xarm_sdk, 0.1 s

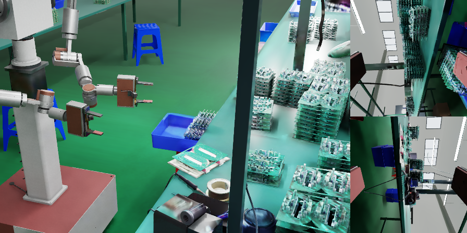R 429 -121 72, 99 -8 -6, 6 -2 100, 84. L 572 145 141, 96 27 -5, -5 0 -100, 84. Base. Camera 1283 -1689 918, -28 87 -42, 95 30 0
right.set_servo_cartesian([429.3, -120.9, 71.9, 93.4, -1.1, 85.3])
right.set_gripper_position(850)
left.set_servo_cartesian([572.2, 145.3, 141.3, -93.0, 0.8, -74.2])
left.set_gripper_position(850)
base.move(0.0, 0.0, 0.0)

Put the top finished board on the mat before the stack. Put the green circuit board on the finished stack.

right.set_servo_cartesian([429.2, -120.9, 71.8, 93.6, -1.1, 85.2])
left.set_servo_cartesian([572.4, 145.3, 141.4, -93.0, 1.0, -74.1])
base.move(9.5, 3.0, -0.1)
